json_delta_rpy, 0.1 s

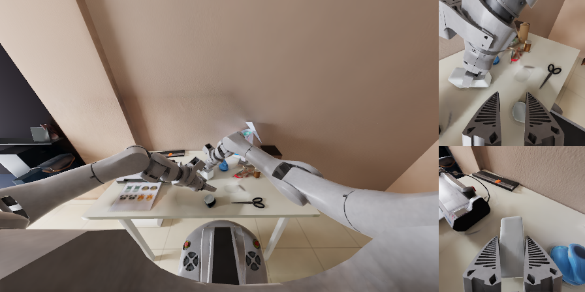R 415 119 51, 45 41 -79, 68 -74 0, 73. L 230 71 91, 44 -47 -77, -73 -69 0, 73. Base. Camera -236 22 614, 86 -1 -51, -1 -100 0

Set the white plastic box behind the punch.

{"right": {"grip": 0.26}, "left": {"grip": 0.61}}
